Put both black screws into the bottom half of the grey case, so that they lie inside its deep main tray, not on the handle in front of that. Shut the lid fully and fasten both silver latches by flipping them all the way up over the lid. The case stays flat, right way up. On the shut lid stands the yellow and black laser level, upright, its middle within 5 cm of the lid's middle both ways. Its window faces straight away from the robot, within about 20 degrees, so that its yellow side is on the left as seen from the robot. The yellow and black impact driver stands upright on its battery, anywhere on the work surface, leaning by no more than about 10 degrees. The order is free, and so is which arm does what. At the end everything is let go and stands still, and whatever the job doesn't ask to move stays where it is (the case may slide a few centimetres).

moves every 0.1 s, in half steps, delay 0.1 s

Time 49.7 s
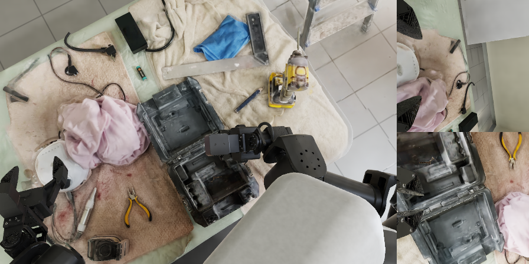C579 R514751288457589515500484599023e608689236 L401729276480555581597499525092e479693171

R497500536508532518505
R498500538506532517505
R498500543503532518506e492498467
R498502543500530519500e492498479
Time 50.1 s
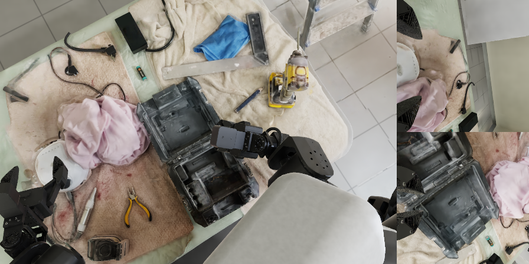C579 R512751296450581530525481595028e604688224 L401729276480555581597499525092e479693171

R498500550499530518505
R496502549496532519500
R498502550491532518505e470506496
R498502550488532516500e472510511
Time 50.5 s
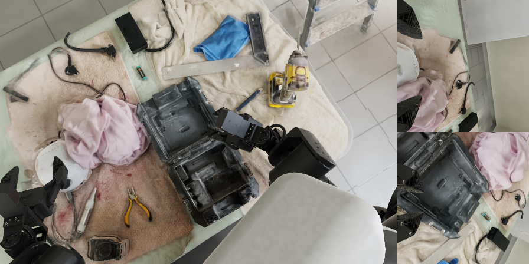C579 R510751307446574539550491586033e597689221 L401729276480555581597499525092e479693171

R498500557486530512500
R493500554483530513500
R494500552479530511500
R496500554479528508500
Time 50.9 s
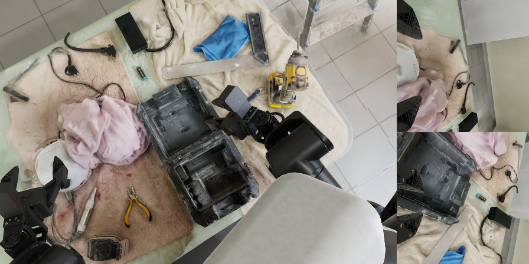C579 R508751316448575540567507574035e590692228 L401729276480555581597499525092e479693171

R495496555477526507506
R495498551475524504506
R499496537486514501505
R498498531487512502500
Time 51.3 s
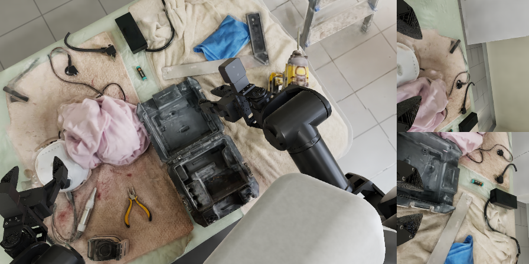C579 R506751324450578537575518563040e585693238 L401729276480555581597499525092e479693171

R500508523481516500500e483498553
R500502531482516499500
R503506523486512496500
R497510512489508498500
